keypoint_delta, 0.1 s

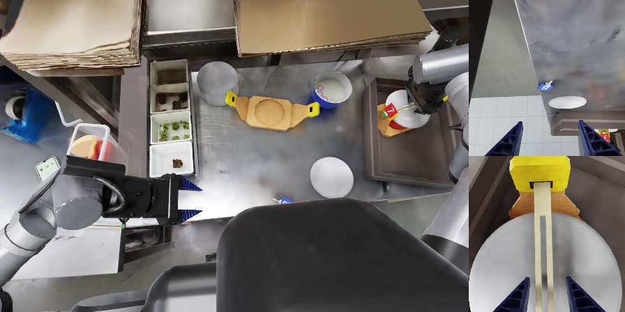R 609 684 395, 47 87 16, 32 0 -95, 35. L -97 615 70, 64 77 4, -6 0 100, 53. Camera 819, 0 95 30, 100 0 0

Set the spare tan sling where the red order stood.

R496481493498499504501499496 L500500500500500504500500495
